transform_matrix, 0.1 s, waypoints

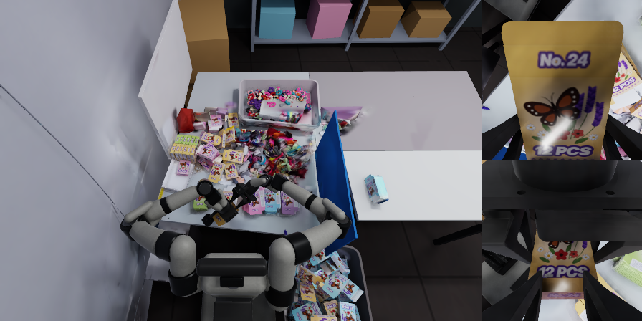R 321 10 199, -49 66 -57, 79 61 2, 35. L 299 40 172, 14 -18 -97, 79 62 0, 64. Camera -86 -30 1300, 50 1 -86, 1 -100 -1
right matrix: -0.364 0.793 -0.488 0.321 0.445 0.609 0.657 0.010 0.818 0.022 -0.575 0.199; gripper: 0.035
left matrix: -0.602 0.786 0.140 0.299 0.766 0.618 -0.178 0.040 -0.226 0.000 -0.974 0.172; gripper: 0.064

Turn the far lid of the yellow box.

right matrix: -0.340 0.794 -0.503 0.321 0.423 0.607 0.673 0.008 0.840 0.016 -0.542 0.210; gripper: 0.034
left matrix: -0.600 0.786 0.146 0.298 0.766 0.618 -0.178 0.037 -0.230 0.005 -0.973 0.175; gripper: 0.054
